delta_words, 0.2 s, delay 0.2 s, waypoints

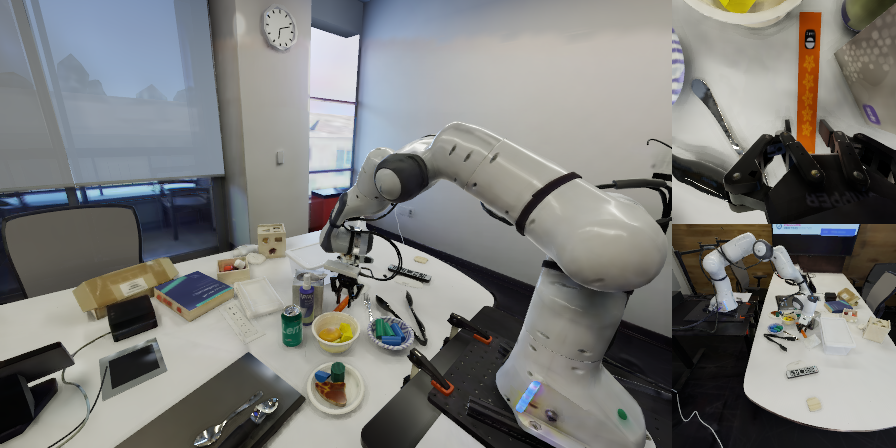R 56 643 893, -9 98 -20, -88 1 48, 45. Camera 657, 1 34 94, 100 -4 0

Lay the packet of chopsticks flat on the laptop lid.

R left 1 down 10 away 1 tipaway 1 cw 1 close 4
